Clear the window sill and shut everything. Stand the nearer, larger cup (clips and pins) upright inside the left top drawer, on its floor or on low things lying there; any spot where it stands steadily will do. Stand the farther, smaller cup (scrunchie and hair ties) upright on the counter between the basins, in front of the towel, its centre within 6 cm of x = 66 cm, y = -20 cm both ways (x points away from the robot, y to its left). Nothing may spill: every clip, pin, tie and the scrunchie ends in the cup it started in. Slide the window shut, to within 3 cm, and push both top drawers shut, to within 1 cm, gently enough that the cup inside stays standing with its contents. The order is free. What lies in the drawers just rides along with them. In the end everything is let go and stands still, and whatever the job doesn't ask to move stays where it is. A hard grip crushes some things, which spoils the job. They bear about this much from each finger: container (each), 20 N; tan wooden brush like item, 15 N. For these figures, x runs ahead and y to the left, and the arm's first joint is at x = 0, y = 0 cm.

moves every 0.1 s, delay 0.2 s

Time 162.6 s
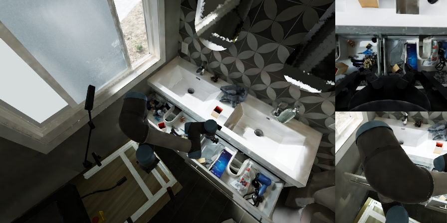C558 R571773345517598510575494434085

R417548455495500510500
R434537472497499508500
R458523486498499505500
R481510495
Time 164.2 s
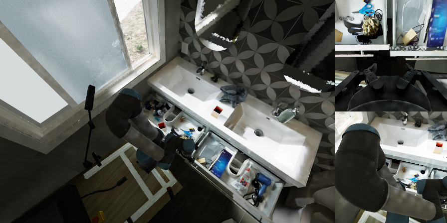C558 R532796320500600500576500435085

R498516501
R499511501
R500511503
R503512504
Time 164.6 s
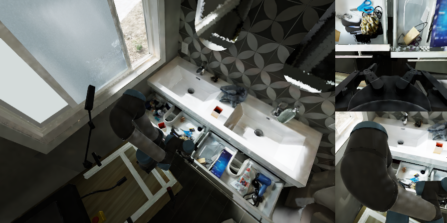C558 R531801321500600500576500435085

R502511504
R503507504
R504505505
R505504506
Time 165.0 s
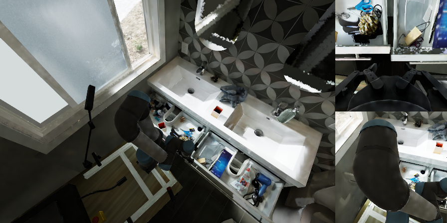C558 R532805322500600500576500435085

R505502506
R508500508
R511499511
R511499510
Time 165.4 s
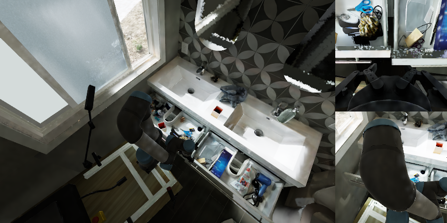C558 R533807324499600500576500435085

R509499508
R507499505
R508499507
R509499508
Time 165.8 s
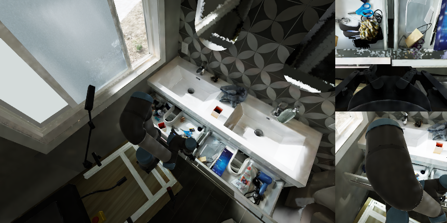C558 R536807327499600500576500435085

R511499511502500499500
R512499513504500497500
R514499514505501496500
R514499514504501496500
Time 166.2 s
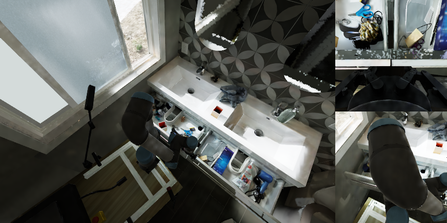C558 R538807330500600501576501435085

R514498514504500496500
R514498514504500496500
R513498514505500496500
R513499514505500496500
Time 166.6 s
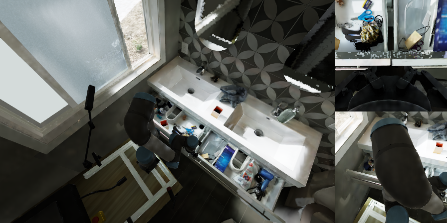C558 R542807335504600506575501434085

R514498513505500495500
R514499514504500495500
R514498514504501496500
R514498514504500496500
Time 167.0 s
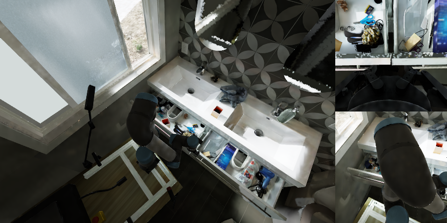C558 R546807339508599511575501434085

R514498514505500496500
R514498514505500495500
R514498514505501496500
R514498514504500496500
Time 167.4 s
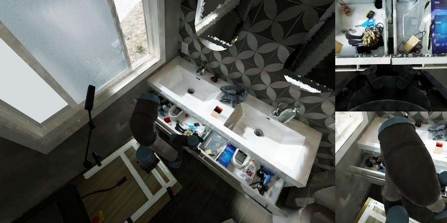C558 R550807344513598516575501434085

R514498514504500496500
R514498514504500495500
R514498514505501495500
R514498514505500495500
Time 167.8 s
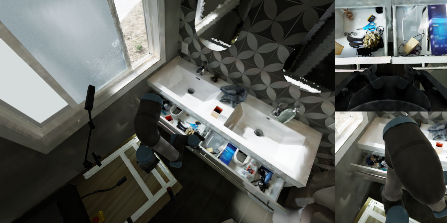C558 R554807348517596521574501433085

R513498514504500496500
R514498514504500496500
R514498514504500496500
R514498514505500495500
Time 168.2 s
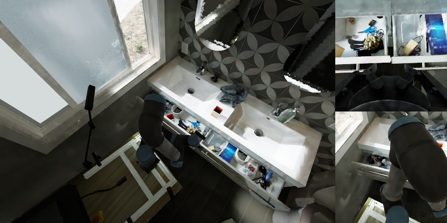C558 R558807353522594525574501433085

R514497514505500495500
R514497514505500495500
R514497514504500496500
R513498514504500496500
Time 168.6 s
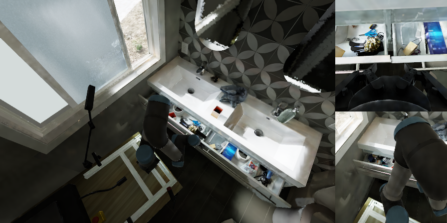C558 R562807357527592530574501432085

R514498514504500496500
R514498514505500495500
R514497514505500495500
R514497514505501495500
